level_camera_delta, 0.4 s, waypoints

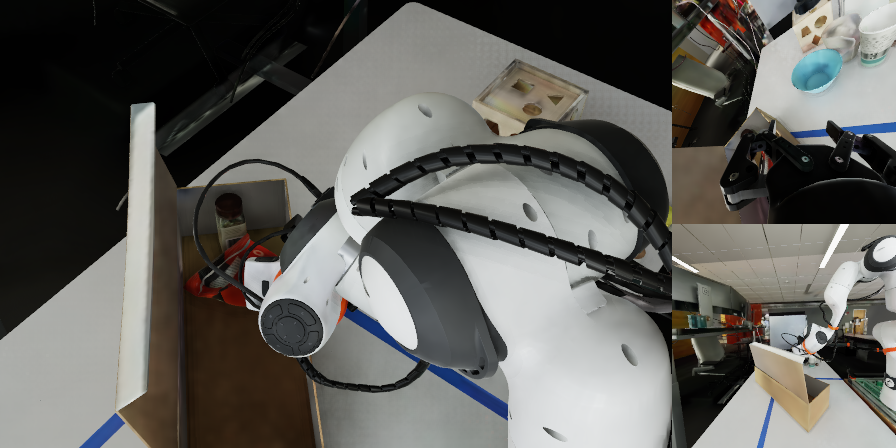R -3 966 785, 13 59 80, 69 52 -50, 88. Camera 1132, 0 76 65, 100 0 0

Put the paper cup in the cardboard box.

R678552515505508439500
